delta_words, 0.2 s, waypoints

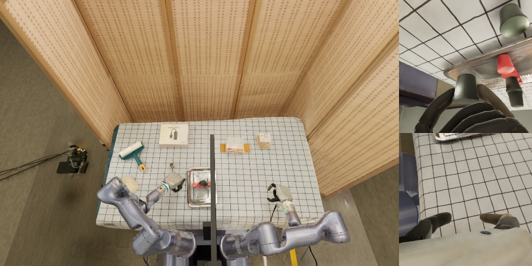R 371 1294 349, -63 77 15, 23 0 97, 41, tips -3 93 121, -16 127 141, -25 79 102, -36 78 79, -53 79 71. L -141 1327 401, 55 76 -34, 52 0 85, 23, tips 32 94 112, 60 115 132, 54 76 86, 61 79 67, 72 81 52. Camera 1416, -2 86 51, 100 2 0

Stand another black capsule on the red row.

R right 0 open 7t500500499i500499500m500500500 L right 35 away 12 ccw 2 close 16t500500500
